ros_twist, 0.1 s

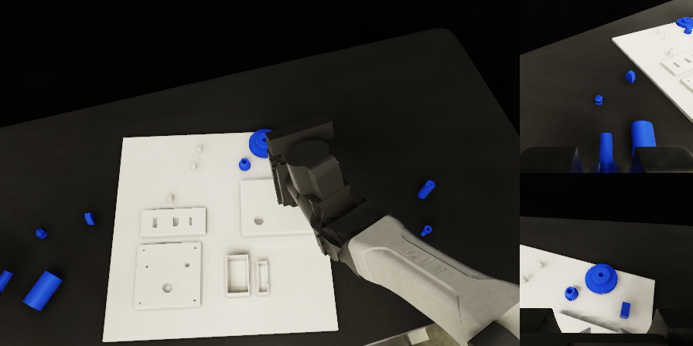R 456 -150 77, 84 2 -54, 4 -100 1, 32. L 402 370 52, 66 -56 -50, -64 -77 1, 12. Camera 146 -5 777, 42 -12 -90, -29 -96 0

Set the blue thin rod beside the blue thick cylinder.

right_twist: {linear: {x: 0.014, y: -0.015, z: -0.060}, angular: {x: -0.01, y: 0.03, z: -0.20}}
right_gripper: {position: 0.032}
left_twist: {linear: {x: -0.002, y: -0.007, z: -0.068}, angular: {x: -0.01, y: 0.04, z: -0.04}}
left_gripper: {position: 0.000}
